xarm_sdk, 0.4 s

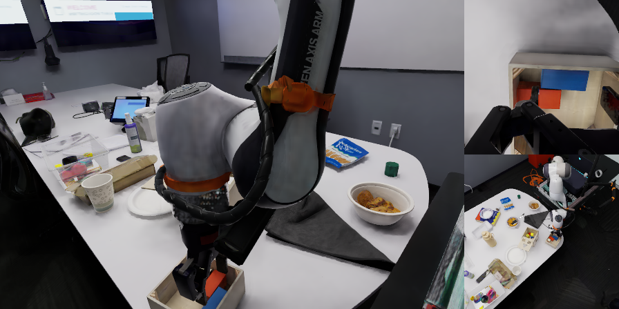R 352 376 80, -1 1 -100, -30 95 1, 67. Camera 68 550 483, 68 -60 -42, -68 -73 -8
arm.set_servo_cartesian([351.9, 375.7, 79.6, 179.4, -0.2, -162.4])
arm.set_gripper_position(651)

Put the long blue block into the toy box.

arm.set_servo_cartesian([349.5, 376.7, 60.8, 179.5, -0.2, -164.9])
arm.set_gripper_position(654)
